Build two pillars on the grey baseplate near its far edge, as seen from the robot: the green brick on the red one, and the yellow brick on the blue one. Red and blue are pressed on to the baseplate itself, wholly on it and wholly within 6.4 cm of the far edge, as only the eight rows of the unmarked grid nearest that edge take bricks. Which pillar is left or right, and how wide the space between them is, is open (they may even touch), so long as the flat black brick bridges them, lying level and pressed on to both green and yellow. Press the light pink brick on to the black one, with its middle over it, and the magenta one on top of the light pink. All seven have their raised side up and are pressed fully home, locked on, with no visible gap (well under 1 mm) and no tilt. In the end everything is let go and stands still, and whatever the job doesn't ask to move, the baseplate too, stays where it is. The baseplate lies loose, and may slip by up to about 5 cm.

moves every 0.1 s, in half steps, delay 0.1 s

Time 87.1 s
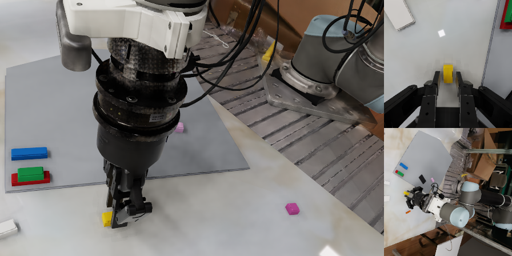C538 R503604327500600500537500407029

R500510500
R500508500
R501508502
R501506502500498500494
R500506500500498500494
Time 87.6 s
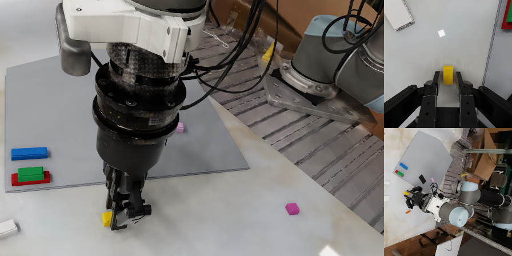C538 R503605327500600500538500407029

R500504500500498500494
hold
hold
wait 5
R500500500500500500478
R500500500500500500478
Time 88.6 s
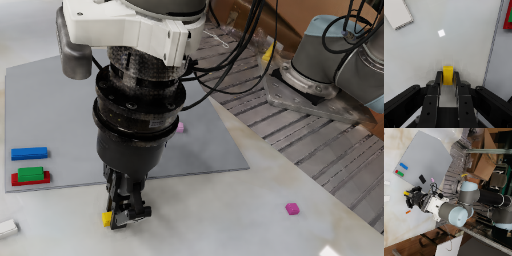C538 R503606327500600500538500408022

R500500500500500500478
R500500500500500500486
R500500500500500500486
R500500500500500500486
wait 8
R490478507
R480454513
R472454519
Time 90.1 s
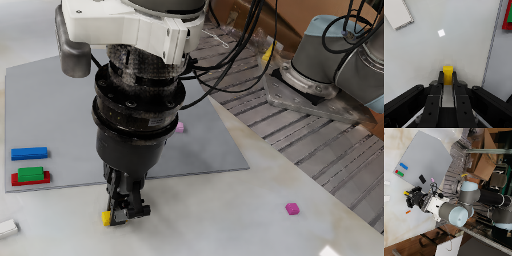C538 R502604328500600500539500408015

R473470517496502502490
R474484518
R474482516495502503490
R475484517
R474482516495502503490
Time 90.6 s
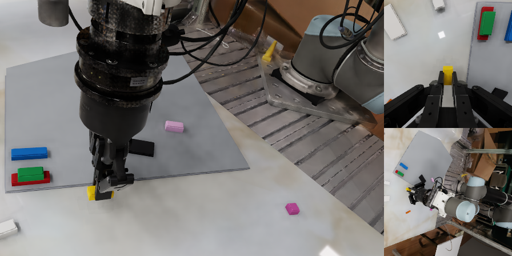C538 R496598332499600498538499407015

R475484517
R474486518495502503490
R474492518
R474494518496500502490
R474494518496500502490
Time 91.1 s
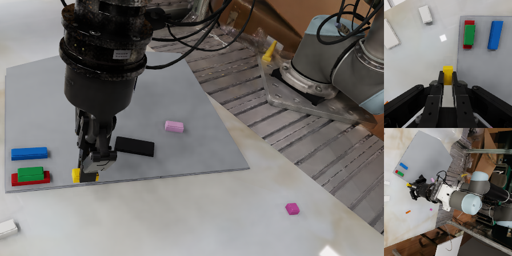C538 R490596336497600495537497407015

R474494518
R474494518496502502490
R474494518496502502490
R474494516
R477496517496500502490
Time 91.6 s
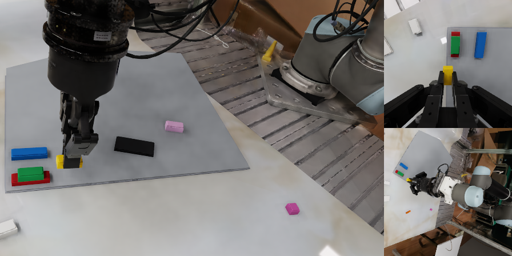C538 R484595340496600493536495407015

R475500517496500502490
R472502519495500503490
R474502518
R478502518496502502490
R479500516
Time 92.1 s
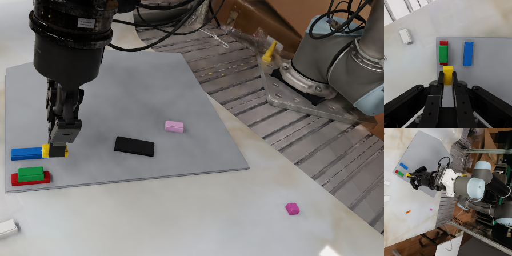C538 R478595343494599490536493407015

R479502516496502502490
R480500513
R481502512
R490502507
R492504506498500501490
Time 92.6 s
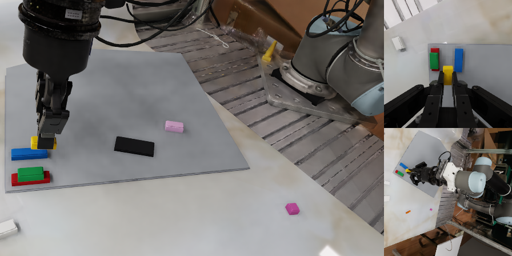C538 R474596346493599488536491407015

R492506506496500502490
R490510507
R492506506496502502490
R494506505
R495508507
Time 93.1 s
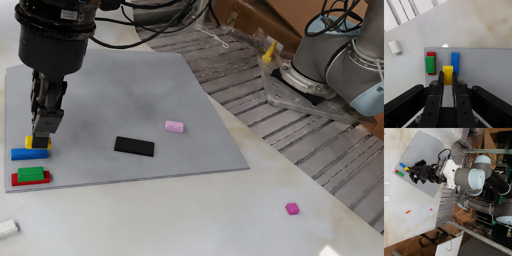C538 R472597347492599486536490407015

R494504505
R494506505
R496506505498500501490
R496506505
R497504504
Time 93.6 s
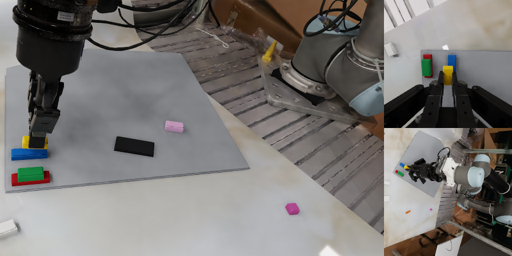C538 R470599348492599486535489407015

R497500504
R497502504
R497504504498502501490
R497504504
R497504504
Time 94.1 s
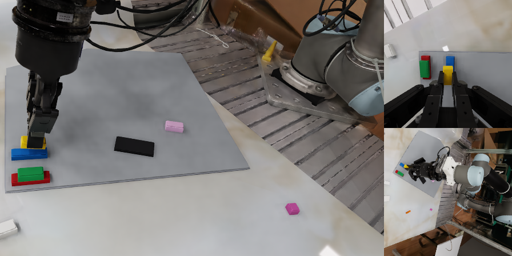C538 R470600349491598485535489407015

R495500503
R495502503
R495502503498500501490
R495502503
R497504504
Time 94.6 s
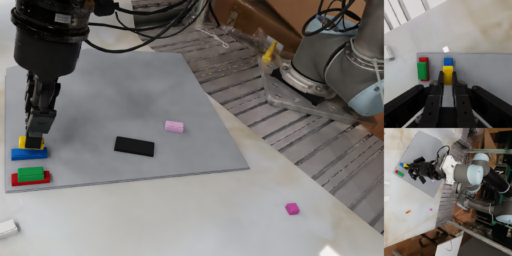C538 R469600349491598484535489407015

hold
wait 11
R502502499
R502506499
R502510499
R502510499
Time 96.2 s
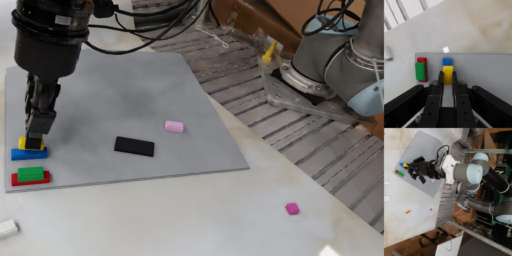C538 R468601350490598484535488407015

R502510499
R501506497
R500504496
R500502496
R499502494
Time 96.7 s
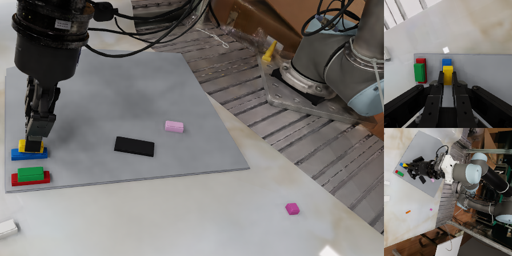C538 R468602350490598484535488407015

R499502494
R501502493503500501490
R502502495
R503502496504500500490
R501502497
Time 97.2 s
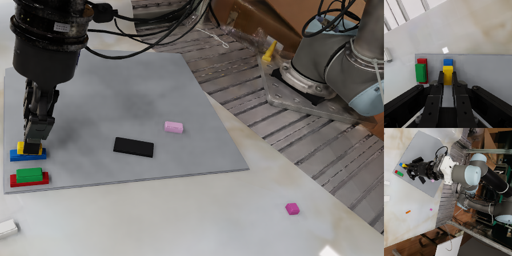C538 R468602349490598485535489407015

R500502496
R498502496
R498504496
R501504497504500498490
R501504497
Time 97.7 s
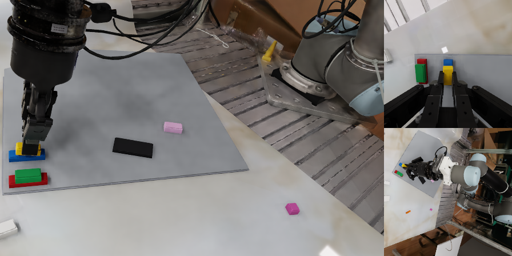C538 R468602348490599486535490407015

R501506497512498496490
R503506496516498496490
R504508498519498492490
R504508500516500487490
R503508501510500485490
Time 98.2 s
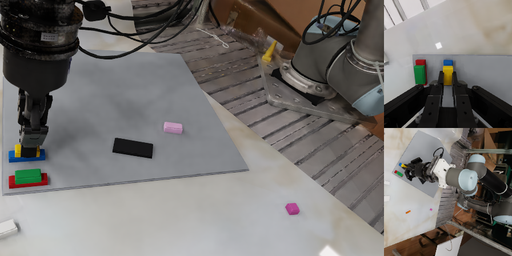C538 R468603348493600495535498407015

R505508502507500487490
R505508502503500494490
R505506502
R504506503
R504506503
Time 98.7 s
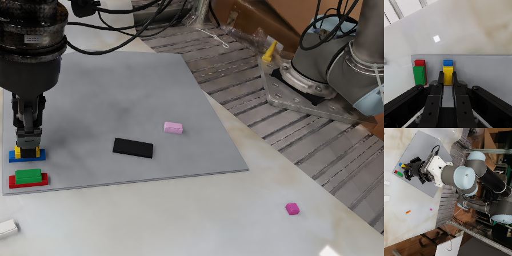C538 R468603348499600499535500406015

R505506502
R505506502
R504506503
R504506503
R505508502
R505508502
R505510502
R506510503
R506510503
R506510503
R505504502501500497514
R505500502501500497514
R514476506501500497514
R517452507500500500507
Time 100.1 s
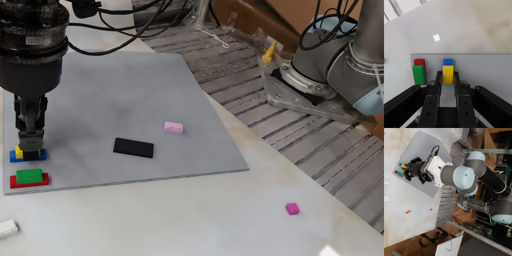C538 R469603348500600500535500406025

R523450508501504502517
R523468508501506502518
R526482511500508500517
R529482512500506500506
R528482510500508500500
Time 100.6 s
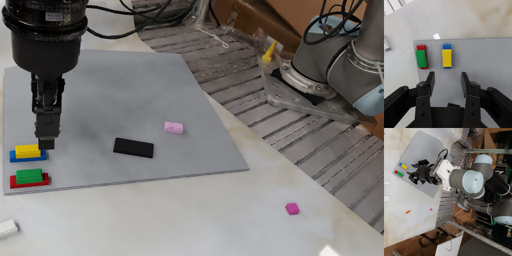C538 R474596350500600500532500405046

R528482510500508500500
R523486508500506500500
R525488509500506500500
R528492510500506500500
R532492513500508500500
